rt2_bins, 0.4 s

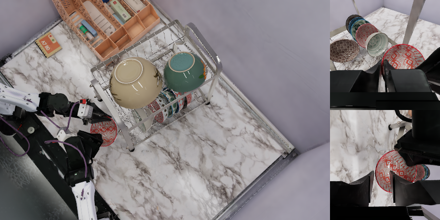R 182 -26 144, 43 57 -70, 79 12 60, 39. L 275 1 163, 63 -77 -13, -77 -63 -1, 9. Camera 222 -401 1592, 16 19 -97, 75 -66 0

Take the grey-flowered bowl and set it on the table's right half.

0 128 128 128 129 128 127 140 128 128 128 128 128 128 255
